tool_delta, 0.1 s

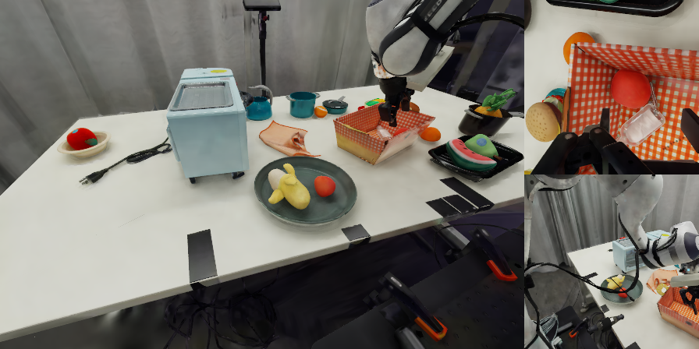R 424 284 637, 48 87 13, -68 46 -57, 68. Camera 387, -2 62 79, 100 3 0

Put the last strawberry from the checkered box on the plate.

R499501502501501499499
